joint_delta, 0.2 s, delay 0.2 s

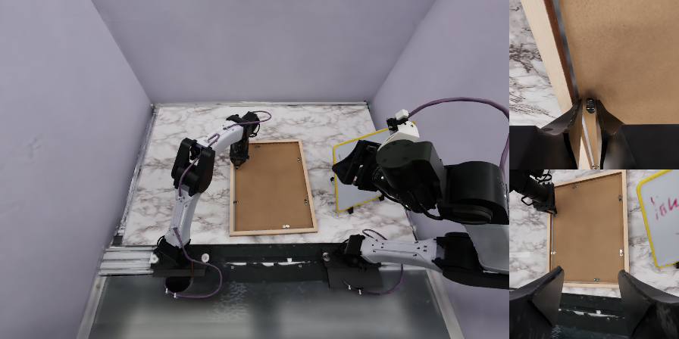R joints 63 60 102 -87 40 54, 155 -189 387, 81 21 -55, 2 -94 -33, 60. L joints -29 132 107 -60 -11 -25, 393 112 26, 18 13 -97, -5 -99 -14, 15. Camera -112 42 853, 49 -1 -87, -1 -100 0

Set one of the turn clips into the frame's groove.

R500500500500500500501 L499500498505498500485
